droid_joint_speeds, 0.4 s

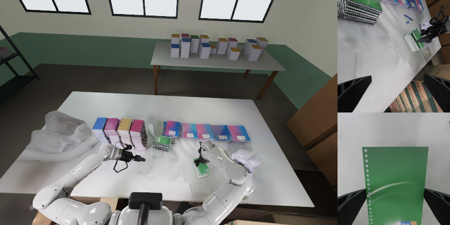R joints 24 -39 -60 -82 102 54 10, 428 -364 95, 0 0 -100, 38 -92 -1, 81. L joints 36 -18 -32 -111 -129 56 6, 382 108 243, 12 -78 -62, -35 -61 70, 89. Camera -57 -70 1206, 69 0 -72, 3 -100 3

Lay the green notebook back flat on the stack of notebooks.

[0.04, -0.18, -0.28, 0.03, 0.18, -0.22, 0.05, 0.24, -0.02, 0.00, 0.02, 0.00, 0.00, -0.01, -0.01, 0.00]
